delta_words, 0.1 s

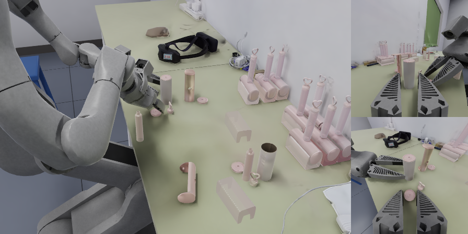R -67 651 998, 29 75 60, 90 0 -43, 47. L -54 625 1088, 86 16 -49, -50 0 -87, 61. Camera 677, 0 57 82, 100 0 0

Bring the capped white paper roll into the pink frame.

R right 0 tipaway 0 open 2 L right 3 down 1 near 2 tipaway 0 open 1
